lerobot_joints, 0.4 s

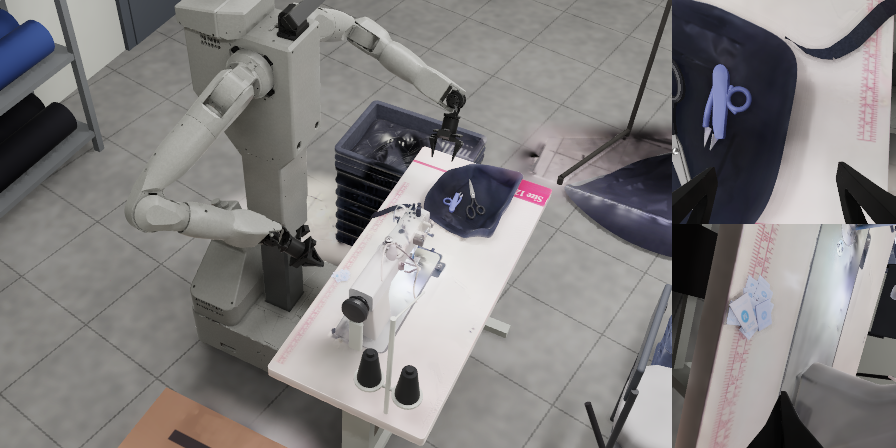R joints 28 -66 33 119 43 -21 3, 316 -244 96, 69 33 -64, 60 24 76, 0. L joints 2 59 -19 -90 6 5 68, 480 384 148, 7 -57 -82, -99 -13 0, 72. Torso joints -170. Base. Camera 1230 -1842 2166, -33 62 -72, 88 47 0
{"right_j1.pos": 27.5, "right_j2.pos": -65.8, "right_j3.pos": 33.5, "right_j4.pos": 119.3, "right_j5.pos": 43.4, "right_j6.pos": -20.9, "right_j7.pos": 3.2, "right_grip.pos": 0, "left_j1.pos": 2.2, "left_j2.pos": 59.1, "left_j3.pos": -19.0, "left_j4.pos": -89.7, "left_j5.pos": 5.7, "left_j6.pos": 5.3, "left_j7.pos": 68.3, "left_grip.pos": 79, "t1.pos": -170.0, "forward.pos": 0.0, "left.pos": 0.0, "turn_left.pos": 0.0}

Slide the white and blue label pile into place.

{"right_j1.pos": 29.2, "right_j2.pos": -67.7, "right_j3.pos": 32.3, "right_j4.pos": 120.5, "right_j5.pos": 41.8, "right_j6.pos": -21.2, "right_j7.pos": 1.9, "right_grip.pos": 0, "left_j1.pos": 2.2, "left_j2.pos": 59.1, "left_j3.pos": -19.0, "left_j4.pos": -89.7, "left_j5.pos": 5.8, "left_j6.pos": 5.4, "left_j7.pos": 68.2, "left_grip.pos": 80, "t1.pos": -170.0, "forward.pos": 0.0, "left.pos": 0.0, "turn_left.pos": 0.0}
